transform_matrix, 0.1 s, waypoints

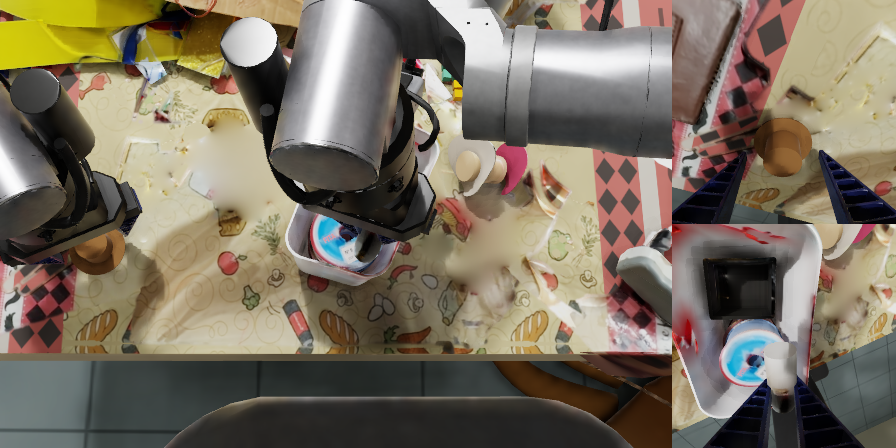R 310 -63 125, -6 -16 -99, -36 -92 17, 21. L 322 226 27, 0 0 -100, 40 -92 0, 70. Camera 148 1 858, 23 -4 -97, -1 -100 4
right matrix: 0.931 -0.360 -0.058 0.310 -0.364 -0.918 -0.160 -0.063 0.005 0.170 -0.985 0.125; gripper: 0.021
left matrix: 0.915 0.403 -0.002 0.322 0.403 -0.915 0.001 0.226 -0.002 -0.001 -1.000 0.027; gripper: 0.070

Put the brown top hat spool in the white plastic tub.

right matrix: 0.940 -0.335 -0.059 0.305 -0.340 -0.926 -0.162 -0.063 0.000 0.172 -0.985 0.110; gripper: 0.000
left matrix: 0.916 0.402 -0.005 0.321 0.402 -0.916 0.000 0.226 -0.004 -0.001 -1.000 0.024; gripper: 0.028
